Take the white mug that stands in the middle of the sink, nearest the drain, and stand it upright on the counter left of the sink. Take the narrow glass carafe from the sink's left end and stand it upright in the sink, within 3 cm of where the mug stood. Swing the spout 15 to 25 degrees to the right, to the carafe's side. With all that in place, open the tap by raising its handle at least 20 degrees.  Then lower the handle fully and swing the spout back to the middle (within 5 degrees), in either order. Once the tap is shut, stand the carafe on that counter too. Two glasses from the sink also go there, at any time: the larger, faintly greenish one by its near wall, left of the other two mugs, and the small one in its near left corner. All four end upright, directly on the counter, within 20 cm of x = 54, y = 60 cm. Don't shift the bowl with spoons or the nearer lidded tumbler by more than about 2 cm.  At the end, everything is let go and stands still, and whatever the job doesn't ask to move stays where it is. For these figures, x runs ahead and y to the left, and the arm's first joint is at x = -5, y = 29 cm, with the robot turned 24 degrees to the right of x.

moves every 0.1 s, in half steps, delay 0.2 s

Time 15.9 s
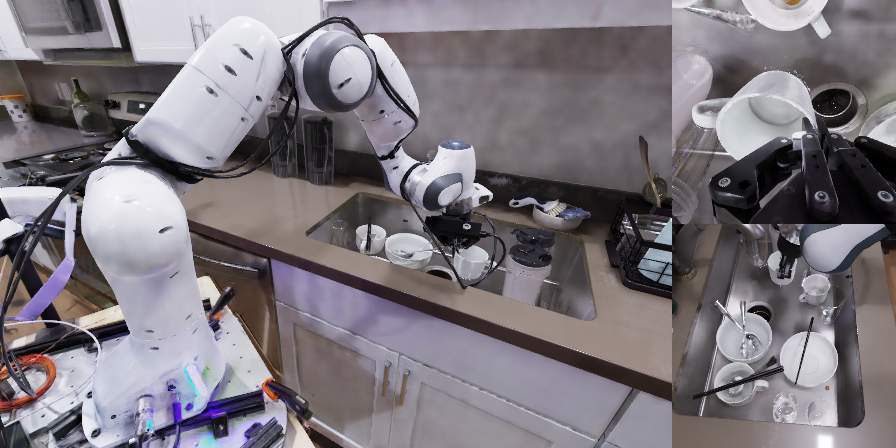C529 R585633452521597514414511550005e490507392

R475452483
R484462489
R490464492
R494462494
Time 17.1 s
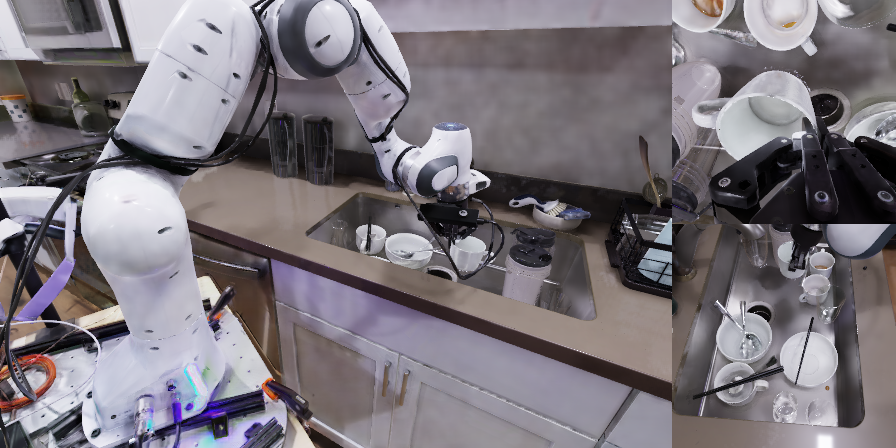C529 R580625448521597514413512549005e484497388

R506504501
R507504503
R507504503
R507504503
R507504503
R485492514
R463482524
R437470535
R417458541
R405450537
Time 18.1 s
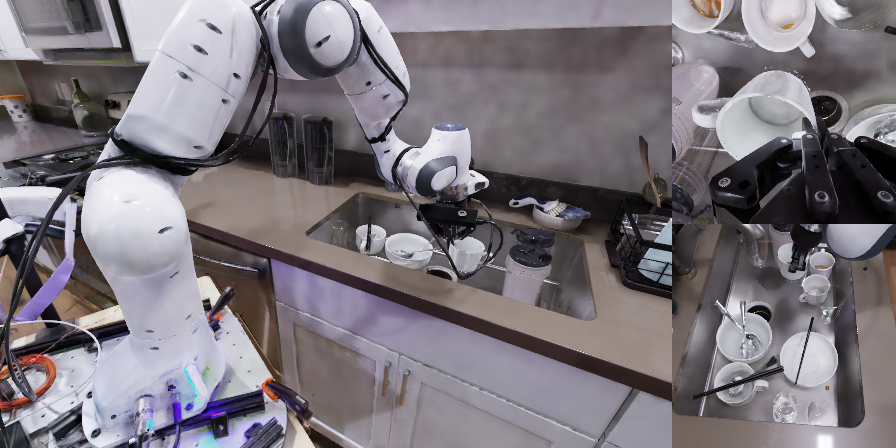C529 R578625450520597514413512547005e483497389

R399444531
R397444525503506501494
R399446520503506501494
R400448521503506501494
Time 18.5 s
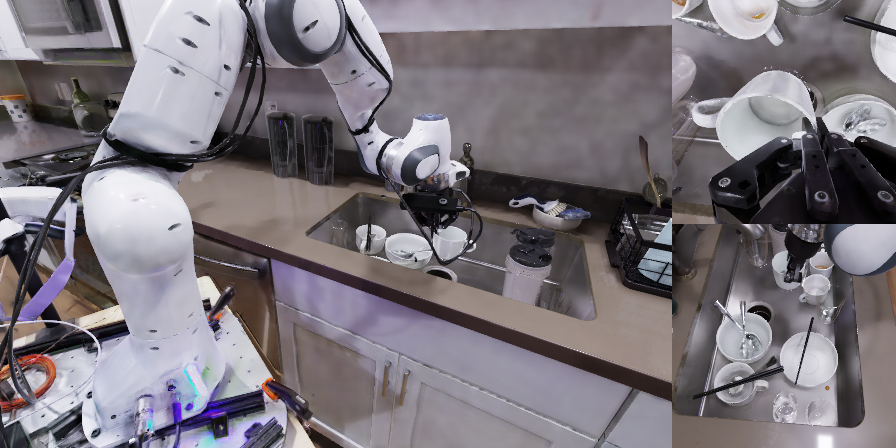C529 R567620458520597514412511546005e477492390

R399450524500508500494
R401452527500508500494
R400456533500506500494
R401460535500506500494
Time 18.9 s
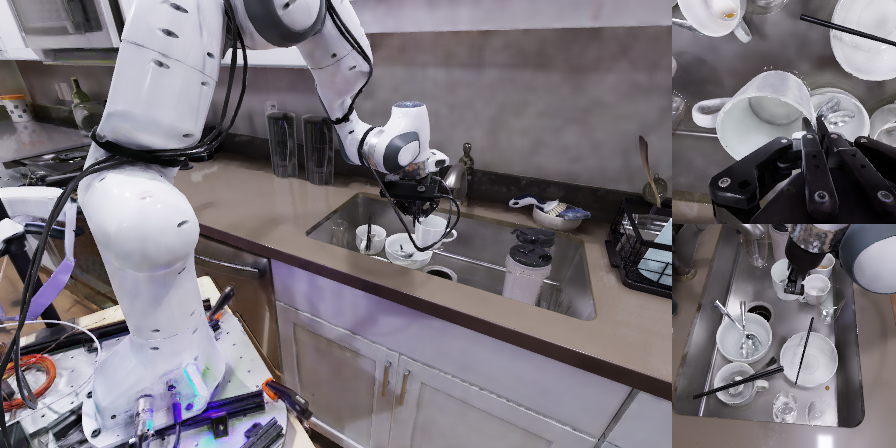C529 R554614464520597515412511547005e470487390

R406462534502506499494
R408466537502506499494
R410470541500506500494
R411472543501506502494
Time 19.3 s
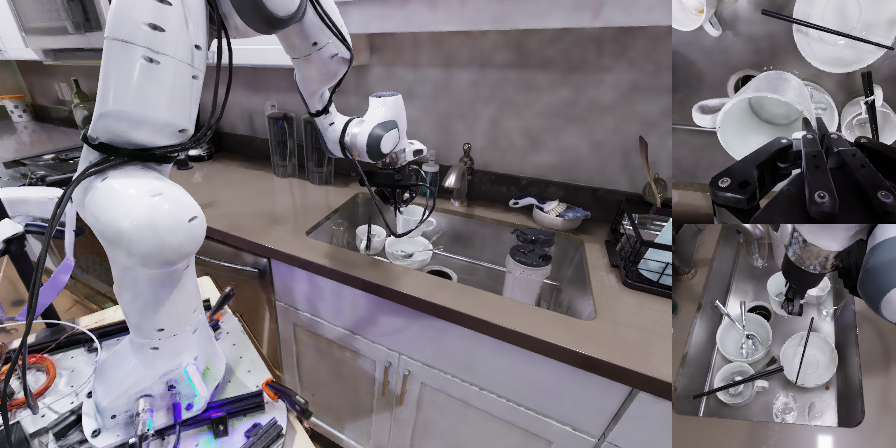C529 R542610472520597515412511546005e464484391

R413472546501508502494
R414472548501508502494
R416472547500506500494
R417472548502506499494
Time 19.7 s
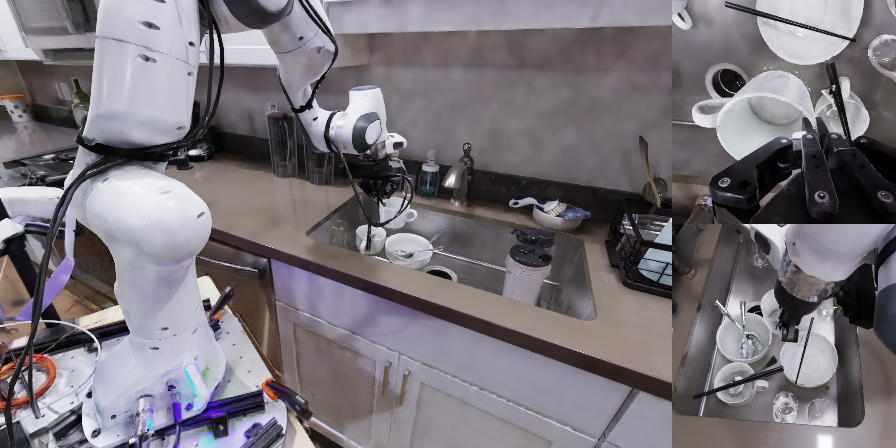C529 R530608481519597515412510547005e459482392

R419472552502506499494
R422472552502506499494
R421474555500506500494
R423476558500506500494
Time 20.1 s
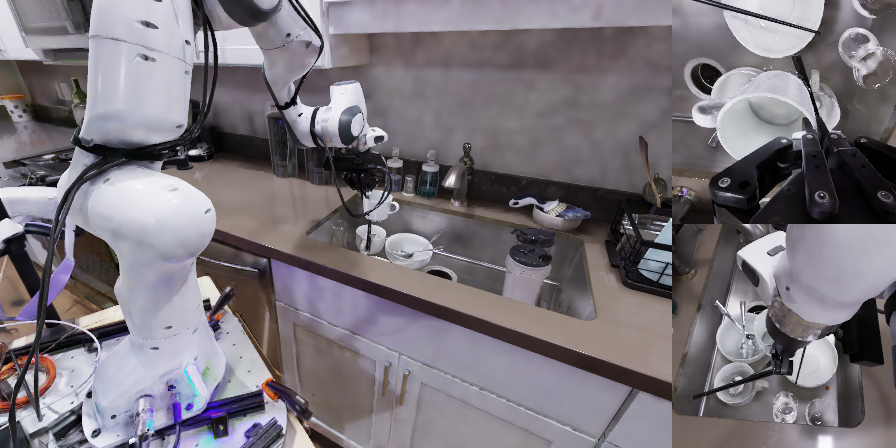C529 R519605489520597515412511547005e455481393

R423478558500506500494
R424480563501506502494
R423486566501506502494
R424490567501506502494
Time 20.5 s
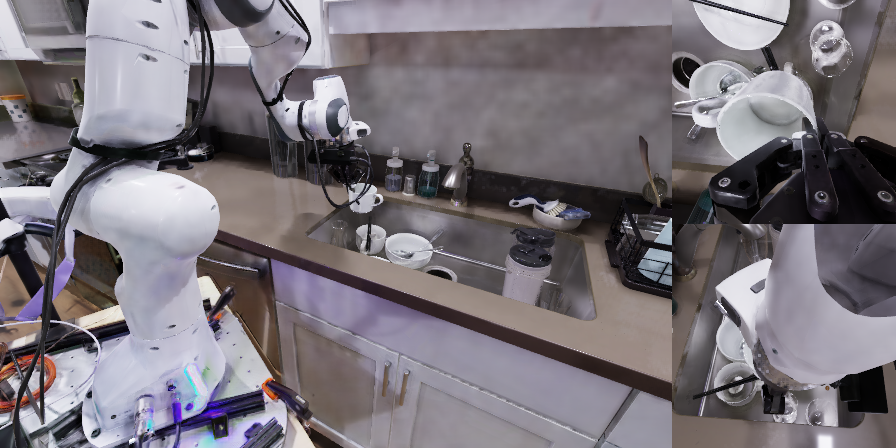C529 R508602498520597515412511547005e451482396

R425496569
R425500572
R426502573
R426502573
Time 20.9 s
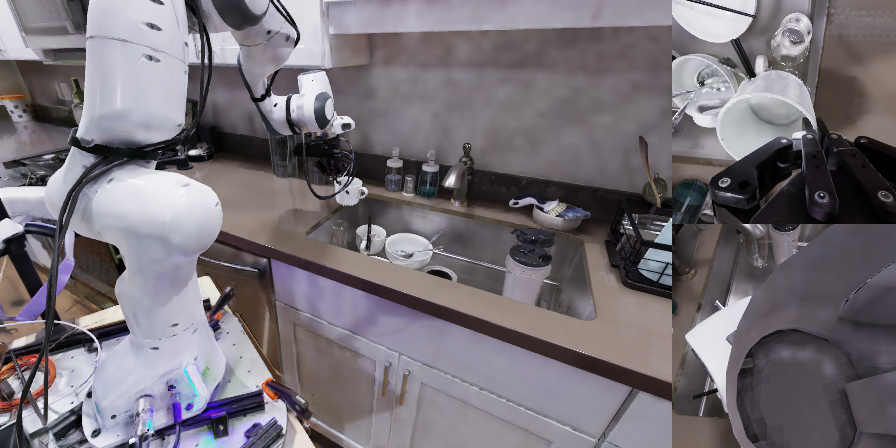C529 R497601507519597516412510547005e449483399

R425504576
R427504575
R425504576
R426506578
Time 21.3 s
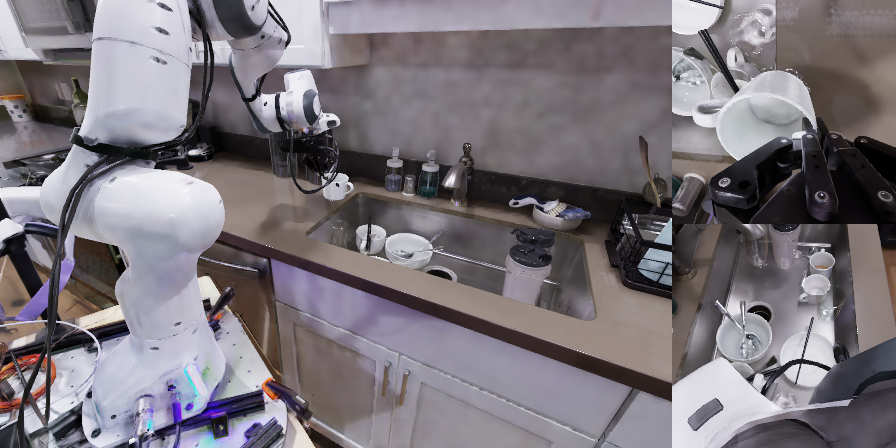C529 R486601517519597516412510547005e446486403

R426506578
R426510578
R429512574
R434514568502506499494
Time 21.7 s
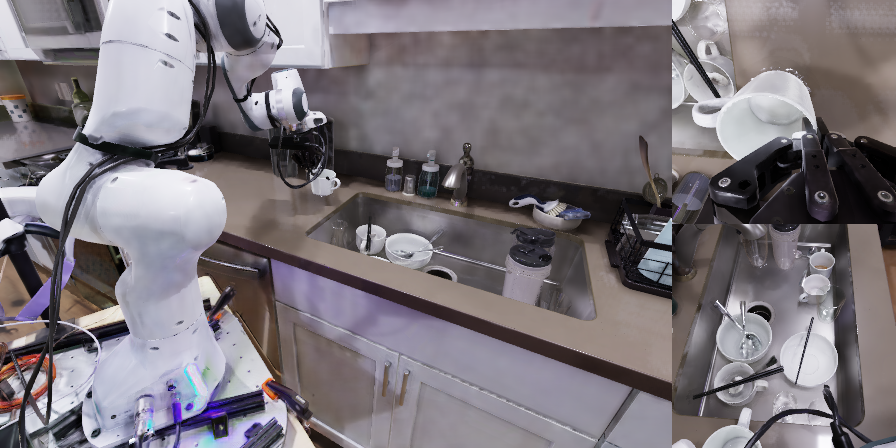C529 R476601527519597516412510547005e443490409

R447514555
R467524538
R482532523
R490536514
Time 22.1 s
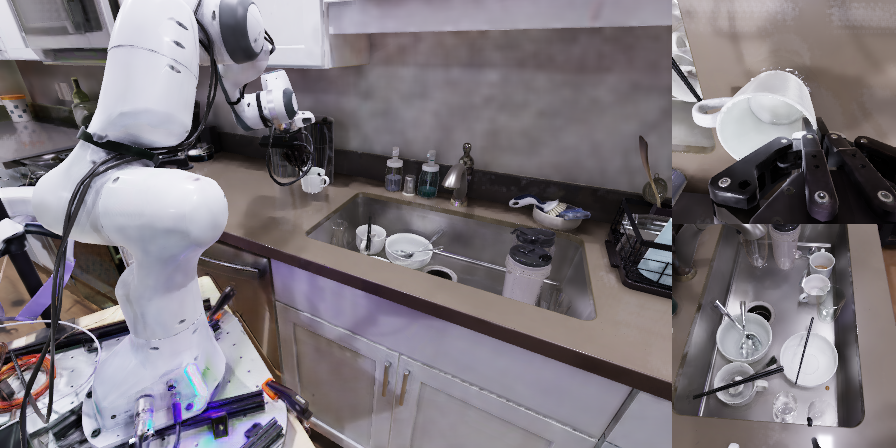C529 R468603535520597516413510547005e441494414

R492536510
R490530511
R490522511
R491520513
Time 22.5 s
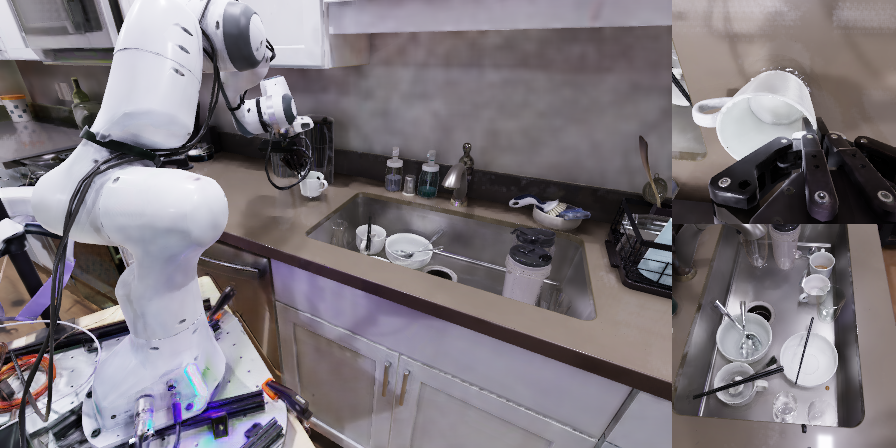C529 R467608535520597515413511548005e441497416

R490518514
R490520514
R491520513
R491514513
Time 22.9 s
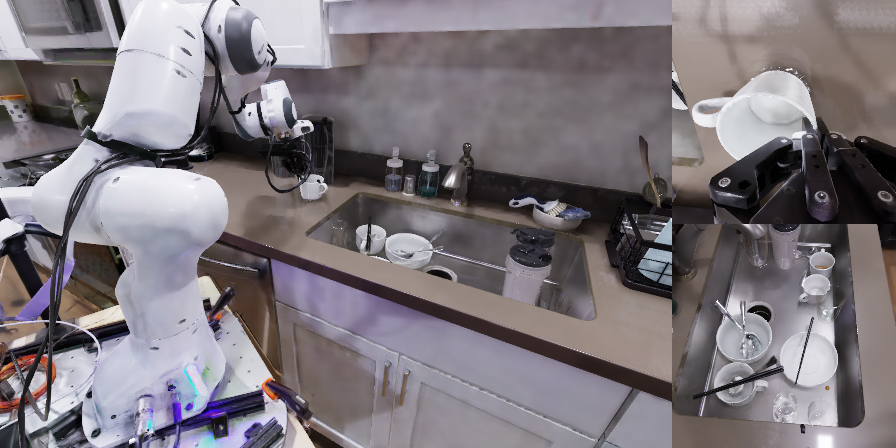C529 R467610535520597514413511548005e441498417

R491510513
R490506511
R492506510
R492506510
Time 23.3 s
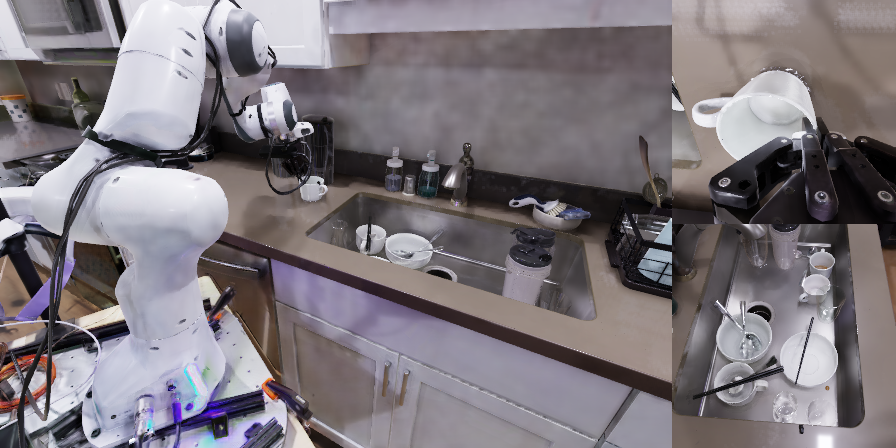C529 R467611535520597514413511548005e442499418

R492506510
R491506508
R492506505
R494506502
R497506499
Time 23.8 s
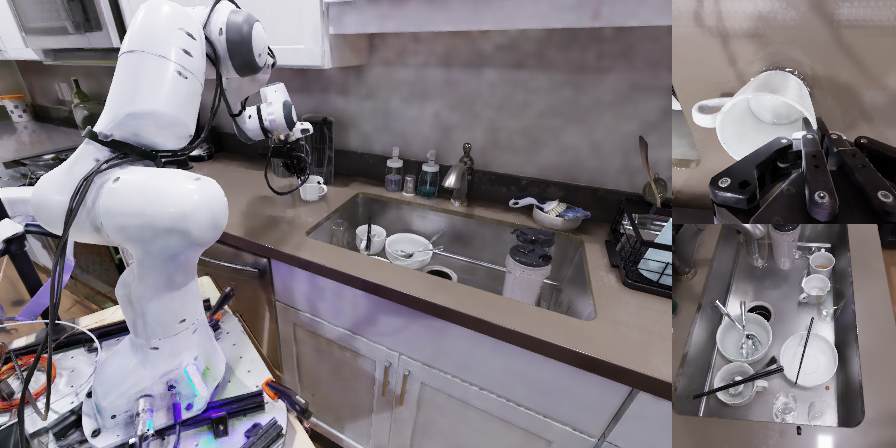C529 R467611536520597516414510549005e441499418

R499506498
R499506498
R499506498
R499506498
R499506498
R499506498
R499506498
R499506498
R499506498
R499506498500500500530
R499506498500500500530
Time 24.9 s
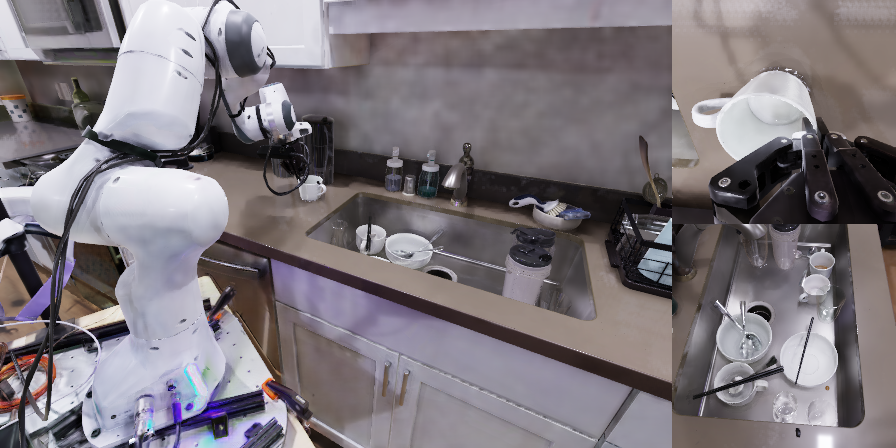C529 R466611537520597516414510550005e441499418

R501504497500500500528
R502496499500500500519
R502486499500500500510
R502482499
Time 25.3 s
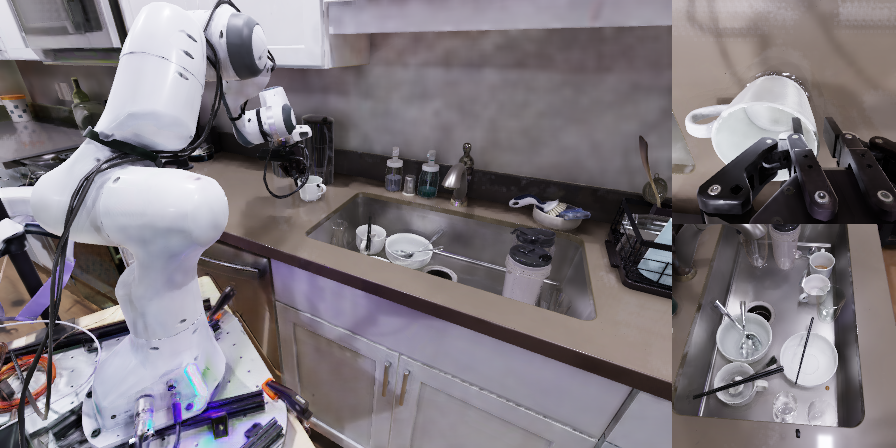C529 R466614536520597516414510549035e441500419

R502484499
R500488496
R500490493
R499494491
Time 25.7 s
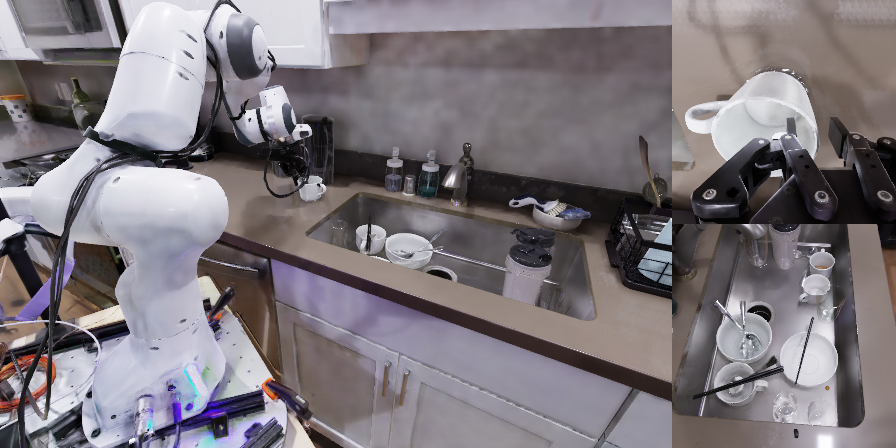C529 R466612537520596517414510550036e441500419

R499498491
R499502491
R499502491
R498502494
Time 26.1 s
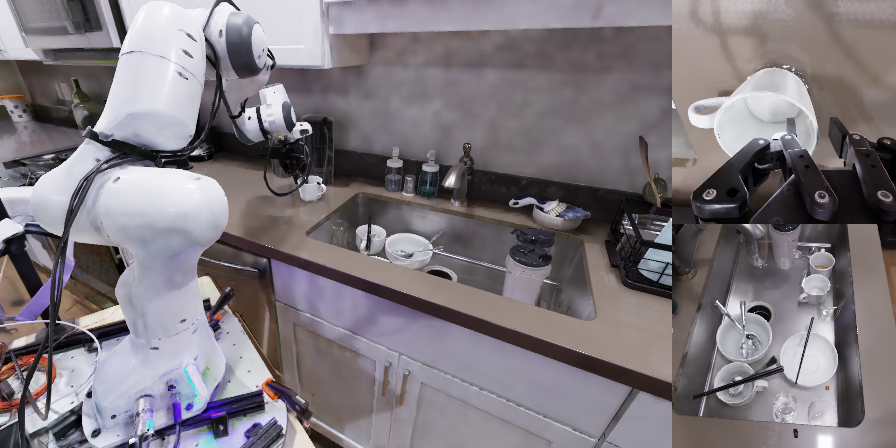C529 R466612537520596517414510550036e441500418

R498502494
R498500497
hold
hold
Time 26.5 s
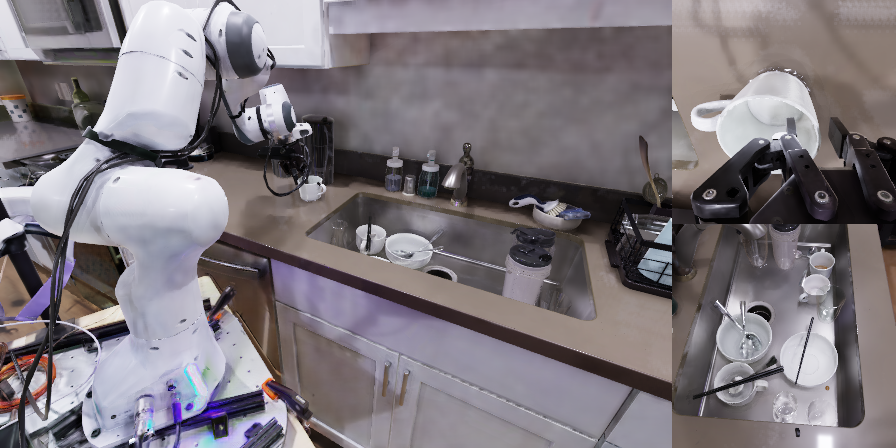C529 R466612536520597516414510550036e441499418

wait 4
R493478497
R488454493
R496428472498502501500
R505412452497508502500
R528430432495512503500
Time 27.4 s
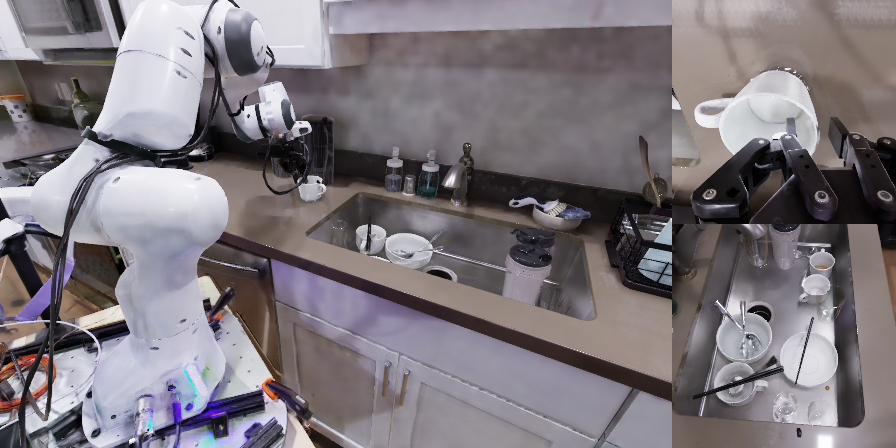C529 R466608536521597516414510550036e441497416

R546456419495518503500
R558482416495520503500
R565498416495522503500
R563502417494522502500
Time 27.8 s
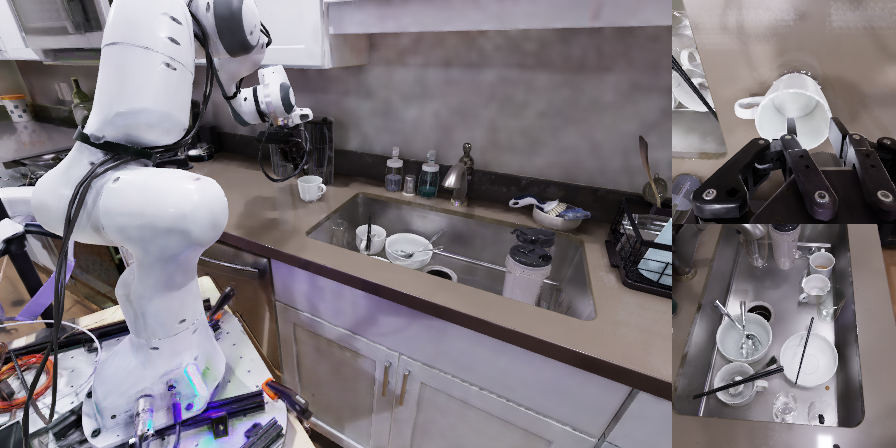C529 R471598527520597512417510555036e441490409

R558500423494524502500
R558498423496524500500
R559494425497526502500
R557494426497526502500
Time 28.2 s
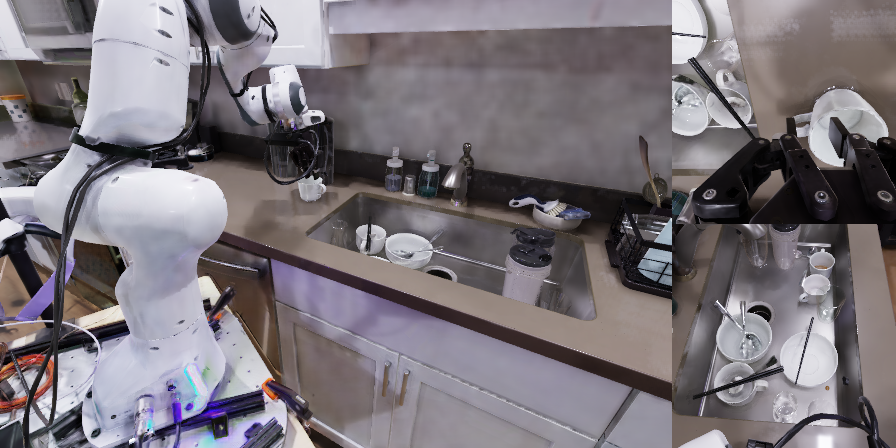C529 R480599515520598506422512562036e443486404

R561496425497526502500
R561498425497526502500
R560498431498524501500
R562500430497524499500
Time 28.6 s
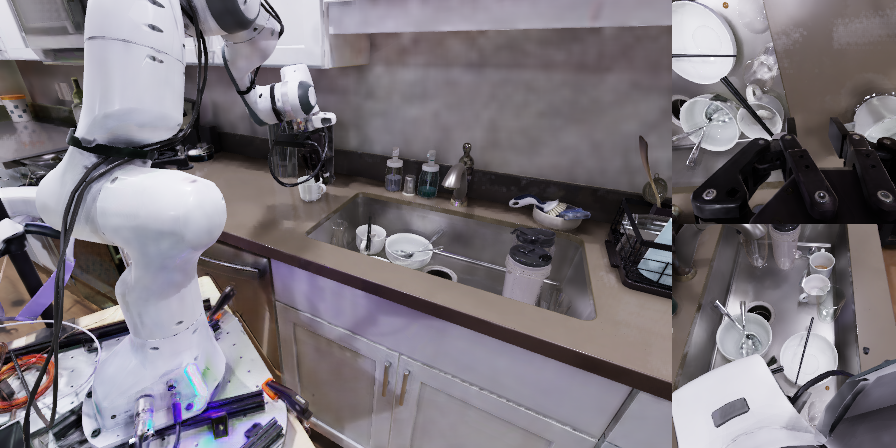C529 R489599504520598501429513569036e445483400

R563502431497524499500
R562504434498524501500
R565506435497524502500
R568508435497524502500
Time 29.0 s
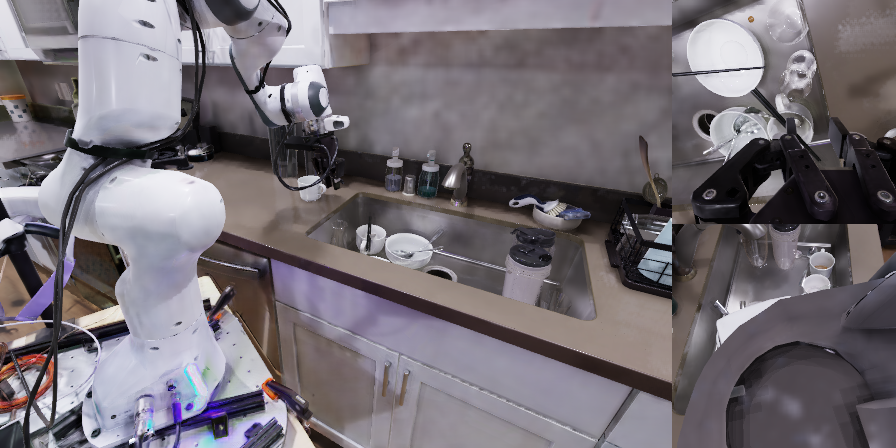C529 R499600493519598497435515575036e446481396

R566508439498522501500
R568510440498520501500
R569512442498520501500
R569514444499518503500
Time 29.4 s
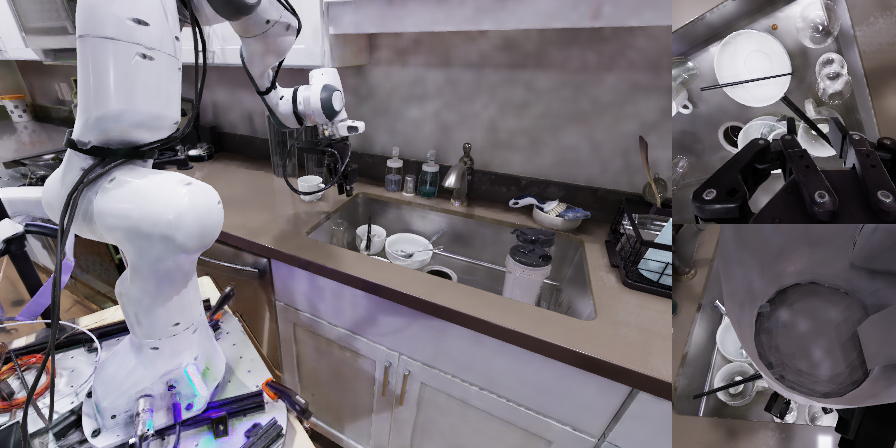C529 R508601483517598492443516580036e449480394

R570516446498518504500
R573516447498516504500
R572518449498516504500
R577522449497516502500
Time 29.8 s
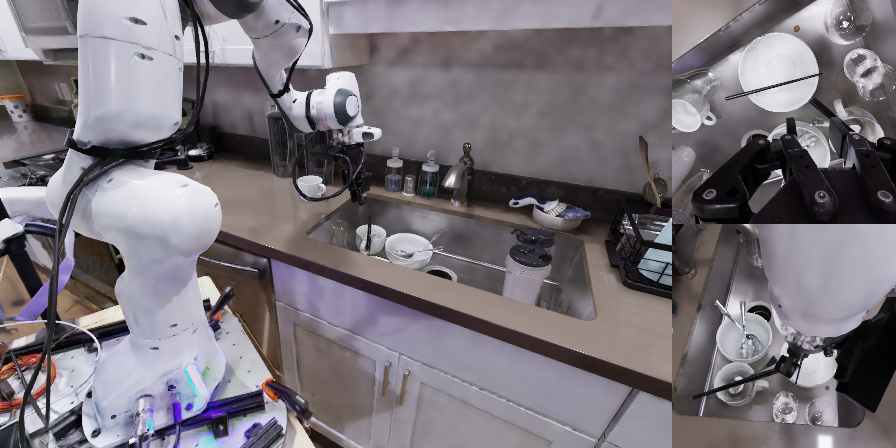C529 R518604473515598489450517585036e452480392

R578526448497516502500
R579528452497514502500
R579530452497514502500
R581530453497514502500
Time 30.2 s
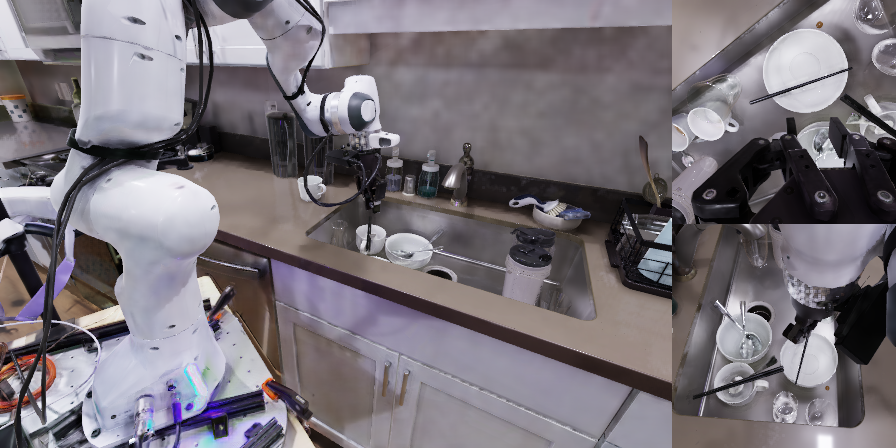C529 R527606463512598486457518589036e455480391

R584528456497514502500
R587528459497514502500
R591528456494514502500
R590528459494514502500
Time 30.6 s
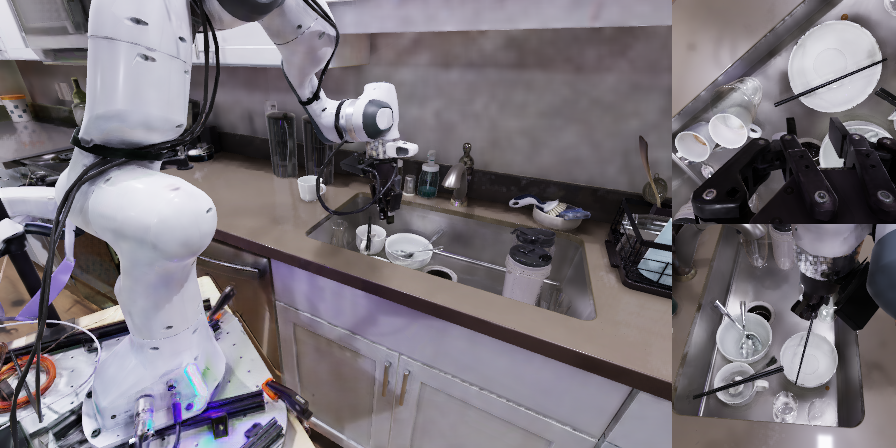C529 R536609453509598484464518591036e459482391

R582534465494512502500
R573538473496510500500
R564538481496508500500
R555536486497506499500
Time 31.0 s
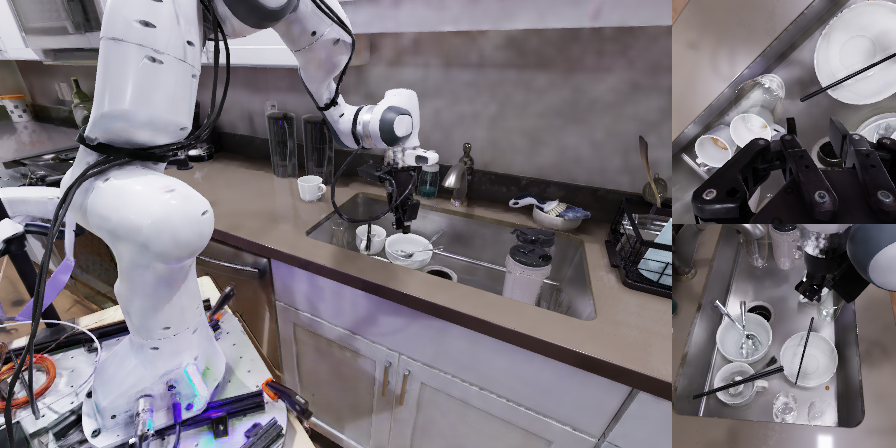C529 R546612445506598481470520593036e463484392

R550530492497506499500
R542522499
R535522504
R532524506
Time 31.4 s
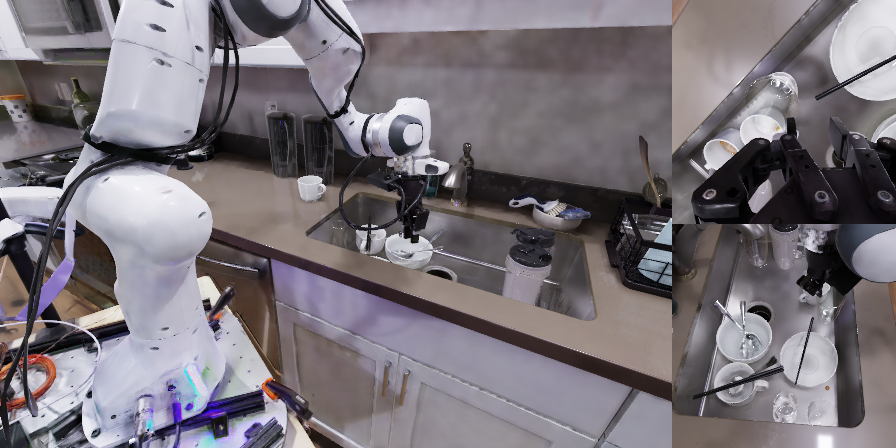C529 R550616441505598479473521594036e466487394

R530526507
R530528507
R532528506
R533526507
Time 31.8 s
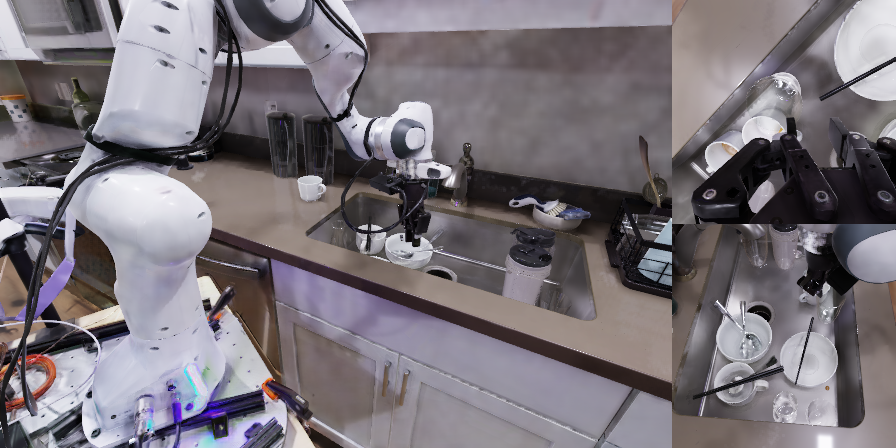C529 R550618440504598478473522594036e467488394

R533522510
R532518513
R531514516
R531512516
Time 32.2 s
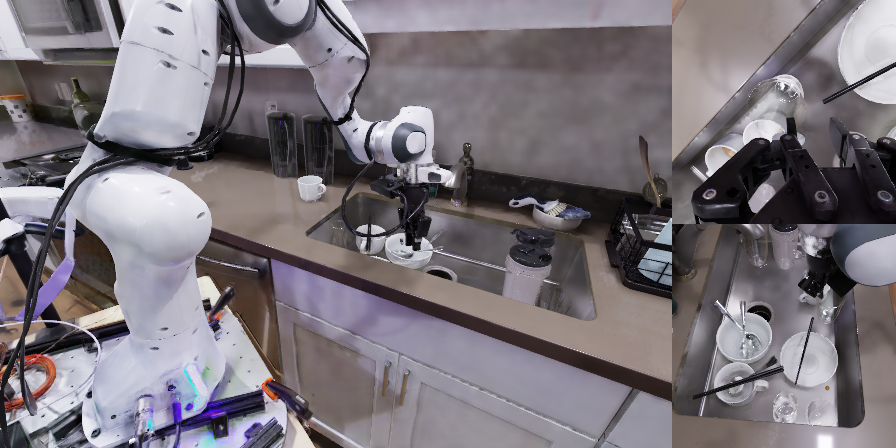C529 R550620439503597478473523594036e468489395

R531510516
R527510513
R520510509
R510506505
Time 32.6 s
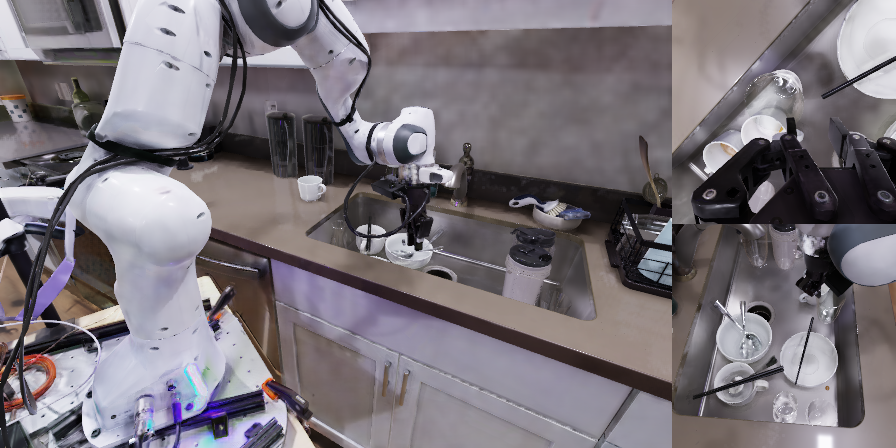C529 R553621441505598479473522594036e469490396

R504502502
hold
R497496499
R494496499
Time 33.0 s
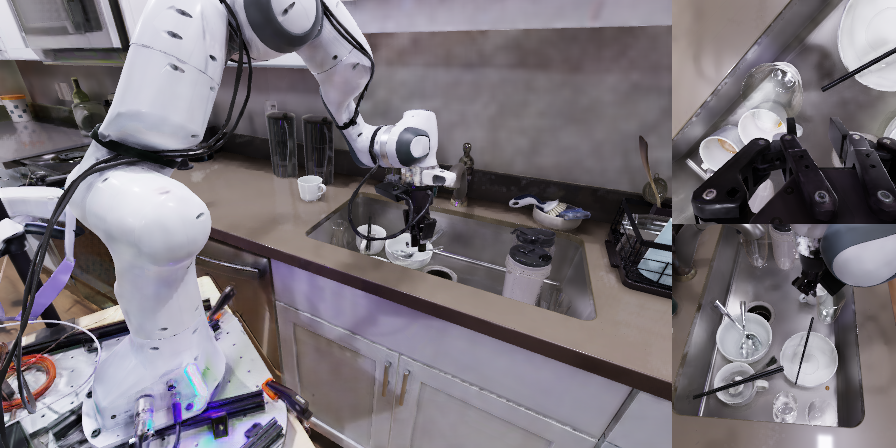C529 R555622441506598479473522594036e470492397

R494496499
R493496497
R493496497
R493496497
R493496497
R493496497
R492522491
R489546483
R489574476
R494588475
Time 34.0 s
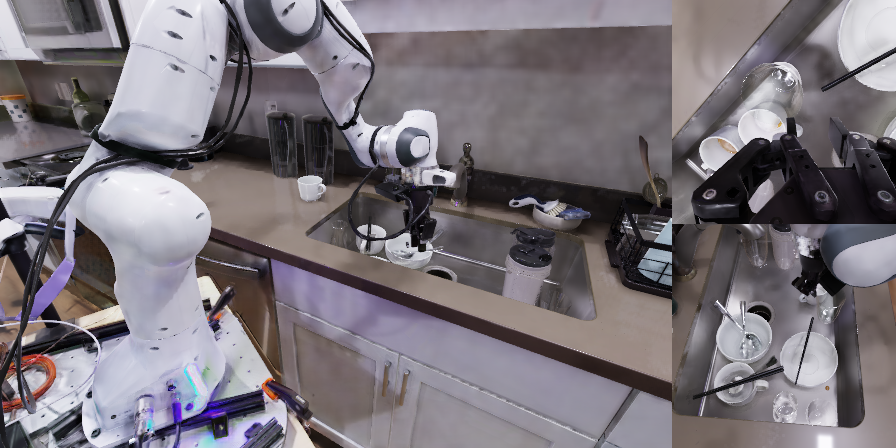C529 R554623441505598479473522594036e470492397

R500588478
R505580482
R508566490
R508556495
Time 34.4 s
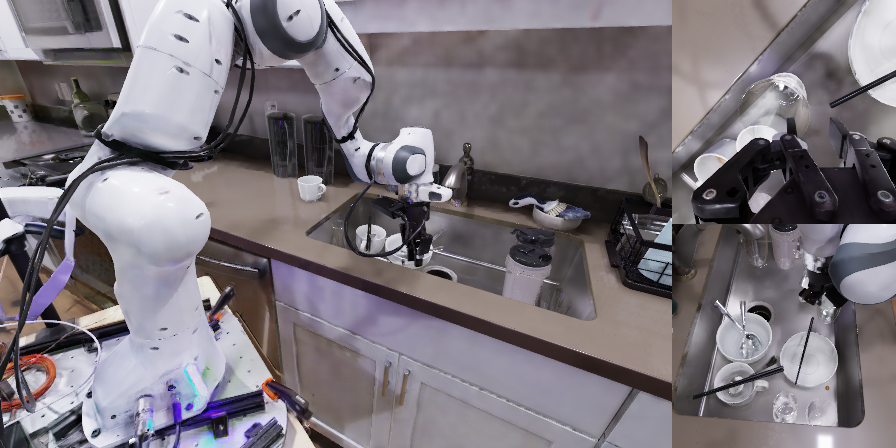C529 R552634436505597478473522594036e472495399

R509546499
R507540500
R508530502
R508528502
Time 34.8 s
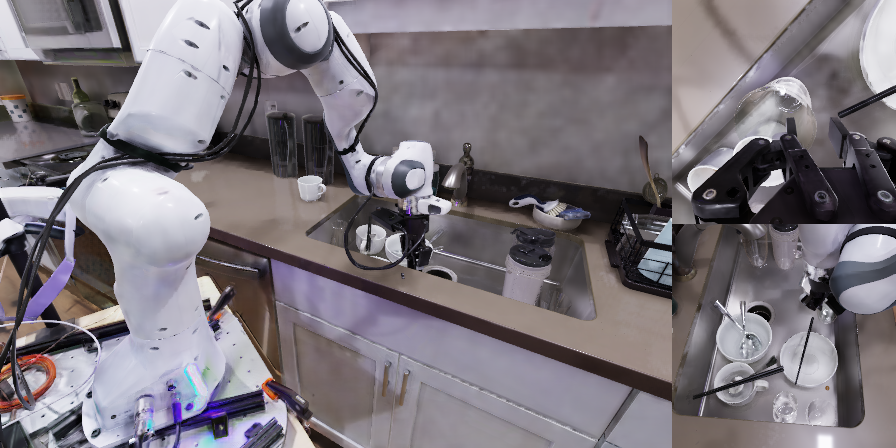C529 R553640435505597478473522594036e474498400

R509528504
R509532504
R508534502
R509532504
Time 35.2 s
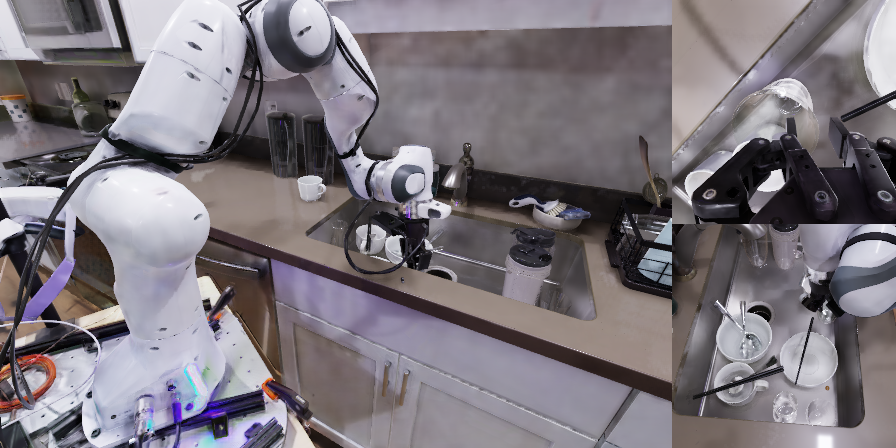C529 R553642434505597478473522594036e475499401

R508526505
R509520506
R510514508
R510514508
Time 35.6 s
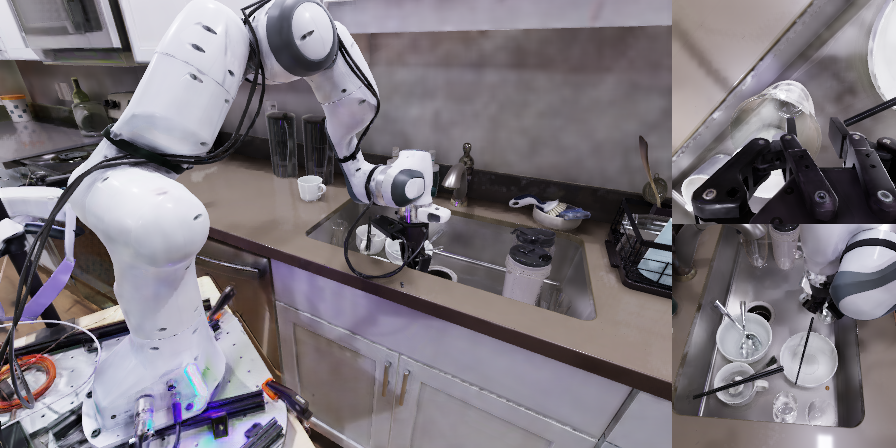C529 R552644434505597478473522594036e476500401

R510514508
R509512506
R508510505
R505506504
hold
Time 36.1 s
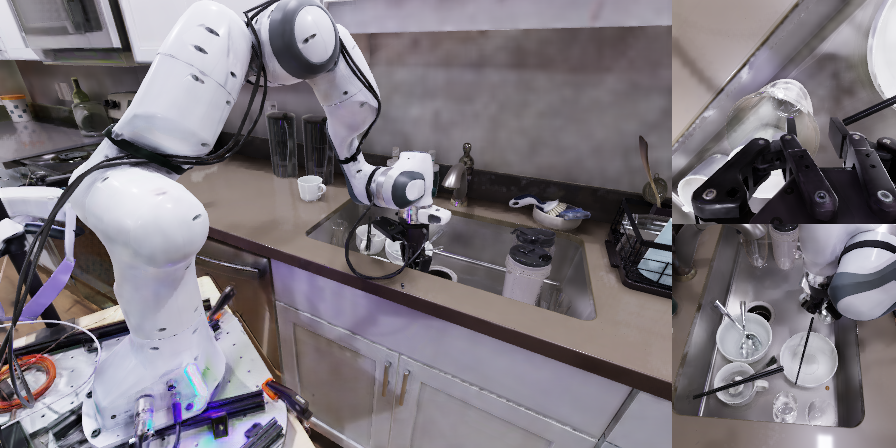C529 R553646434505598479473522594036e477501402

hold
hold
hold
R498498497
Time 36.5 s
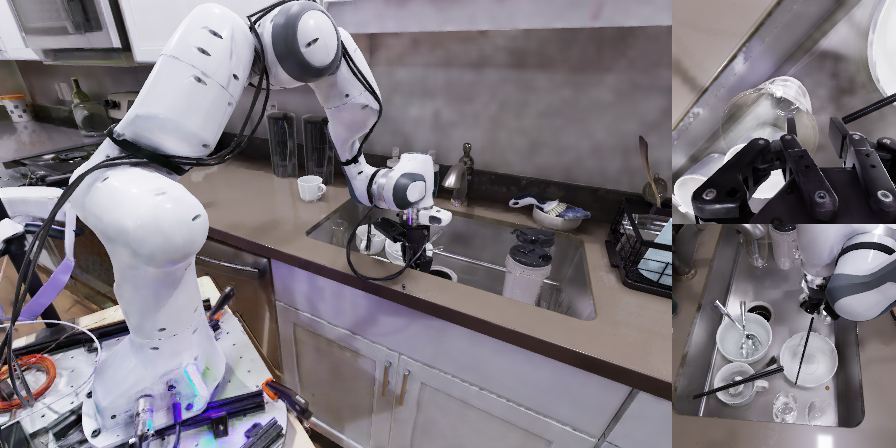C529 R554646435506598479473522594036e477502402

R498498497
R498498497
R498498497
R498498497
R498498497
R498498497500500500464
R496498498500500500464
R496498498500500500468
R496498498500500500478
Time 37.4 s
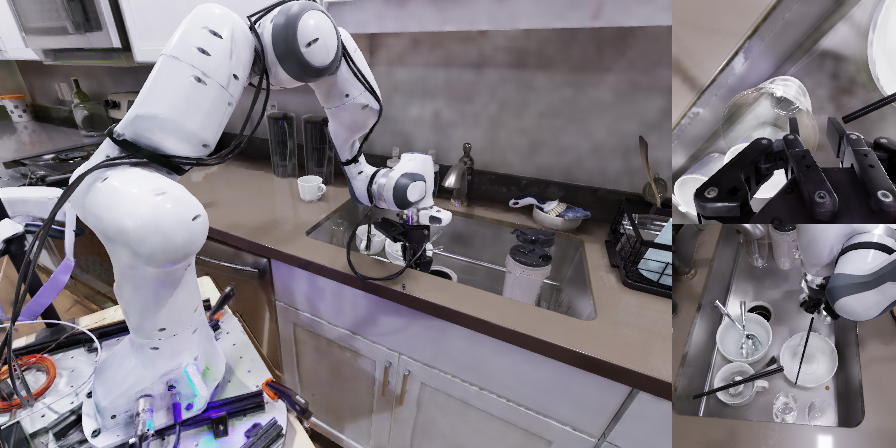C529 R554646435506598479473522594022e477502402

R496498498500500500487
R496498498500500500493
R496500498500500500493
R496500498500500500493
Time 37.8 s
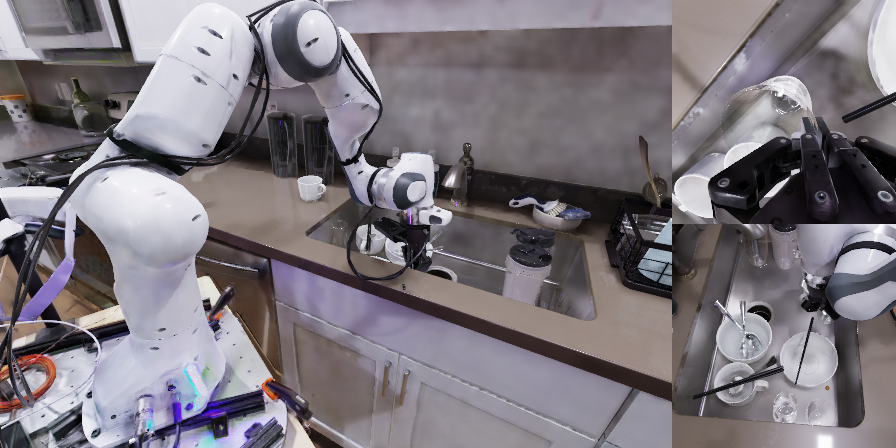C529 R554646435506598479473522594007e477502402

R496500498
hold
hold
hold
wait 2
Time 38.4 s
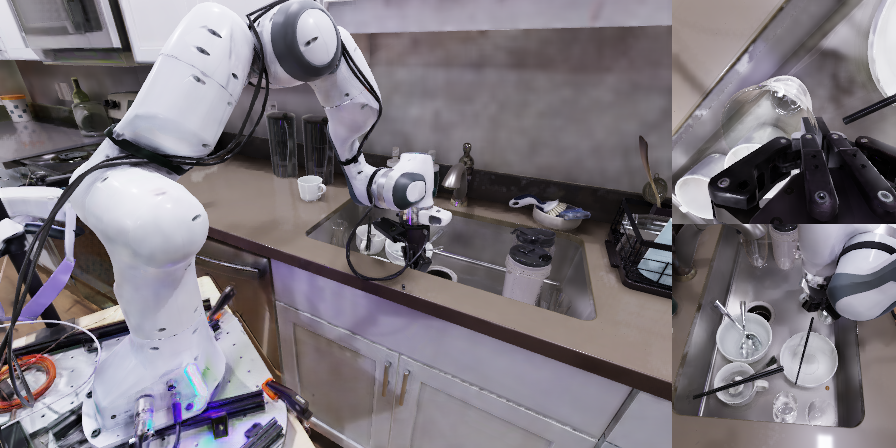C529 R554646435505598479473522594007e477501402

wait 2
R500482507
R500466512
R499436517
R498406520
R498372520
R498348515
R500338507
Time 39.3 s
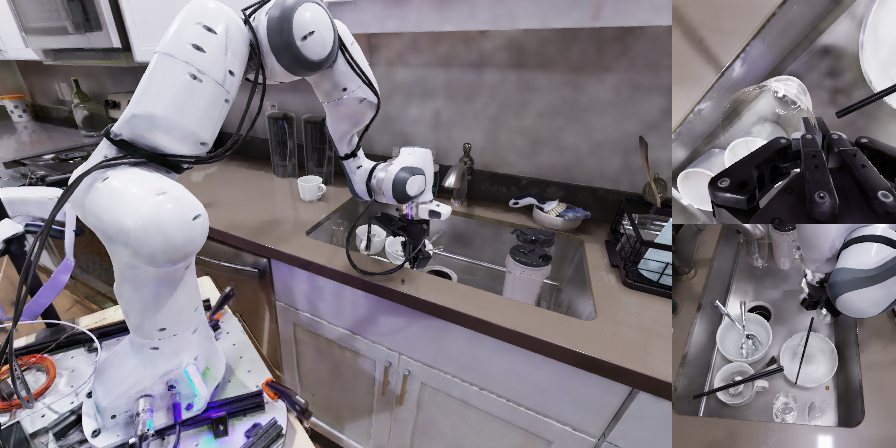C529 R553639437506598480473521594007e474497400

R499338498
R499364491
R501390487494500499493
R503430486493500497493
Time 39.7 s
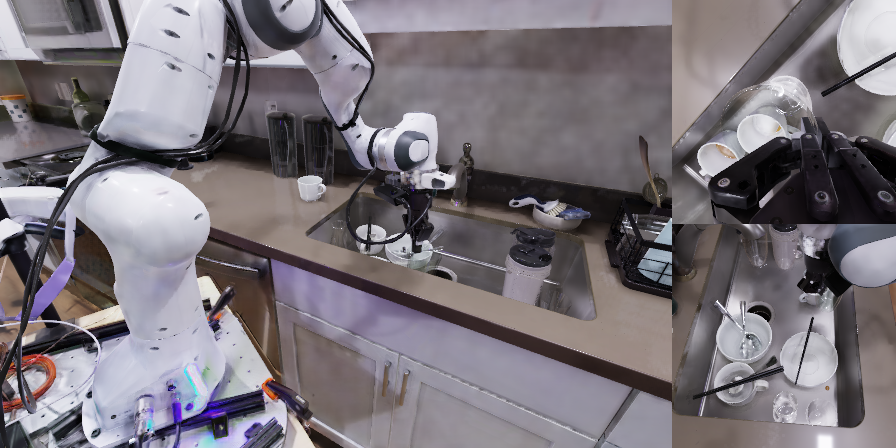C529 R553618440505598482474519595007e469489394

R504458488493498497493
R507476488493498497493
R508484490493498497493
R509482492493498497493
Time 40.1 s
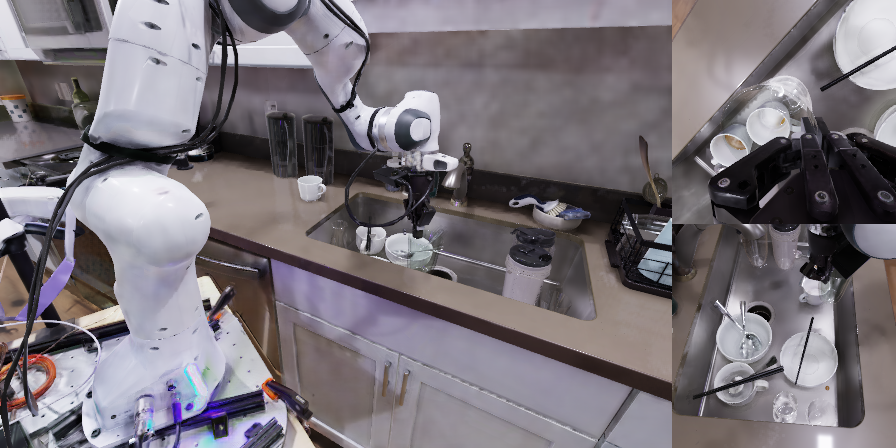C529 R552612439504598482474519595007e466485391

R512480492493498497493
R510480496493500497493
R509482499
R507488503
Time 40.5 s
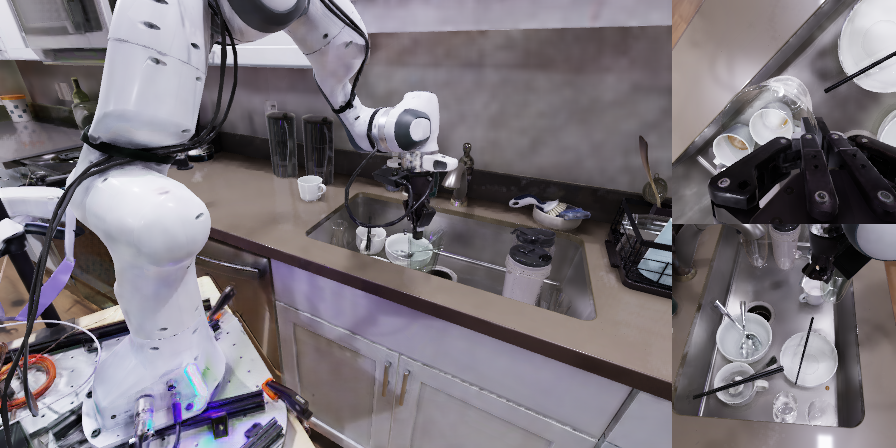C529 R552611438505598480473521594007e466485391

R505494504
hold
R501504502
R500506500
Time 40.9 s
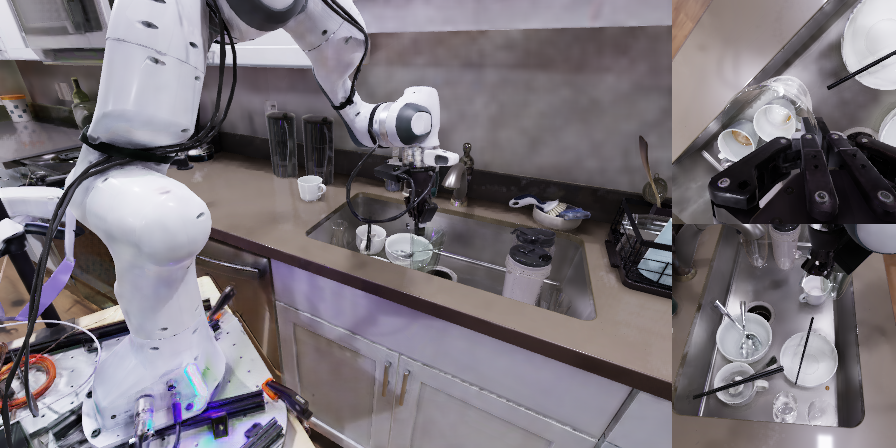C529 R553609438506598479473522594007e466485391

R501506502
R501506502
R501506502
R501506502
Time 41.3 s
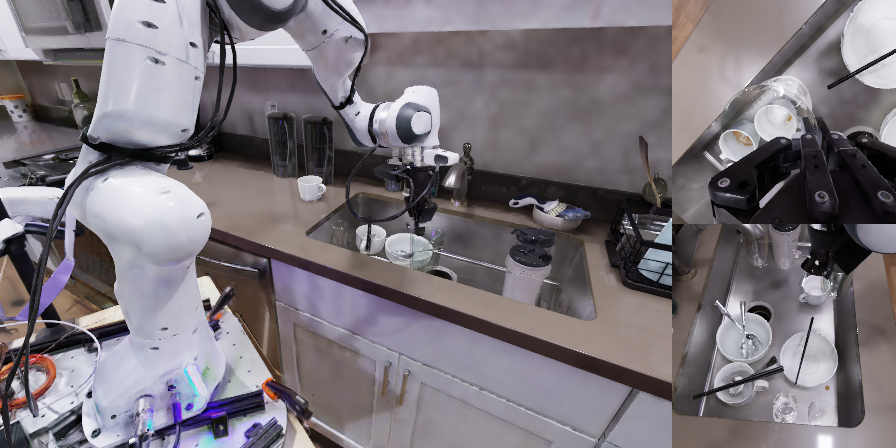C529 R553609438506597478474522594007e466485391

R501506502
R501504502
hold
hold
R504500502
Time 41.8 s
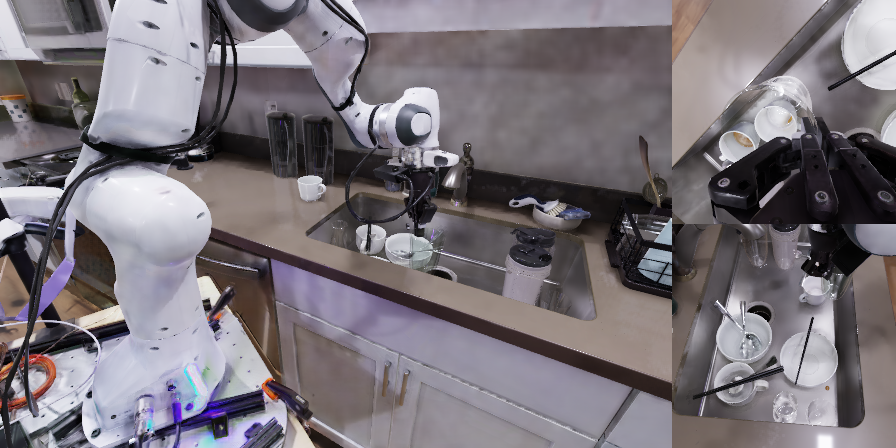C529 R553610438505597478474523594007e466485391

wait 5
R483486511502498499493
R465472520503496501493
R435448536503492501493
R409426546503490501493
R394420542503490501493
